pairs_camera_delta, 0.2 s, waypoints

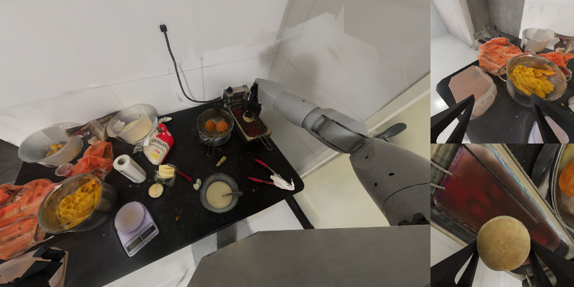R 224 -184 913, -1 55 84, -92 -33 21, 71. L -560 365 415, -83 -10 56, 42 -76 49, 89. Base. Head -20 58. Camera 834, 0 -54 -84

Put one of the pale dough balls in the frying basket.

R: position x=+6 y=-1 z=+11 rotation rx=+0.7 ry=+0.1 rz=+0.4 grip=-1 | L: position x=+0 y=+0 z=+0 rotation rx=+0.0 ry=+0.1 rz=-0.1 | base forward=+0 left=+0 turn_left=+0.0 | head pan=+0.0 tilt=+0.1
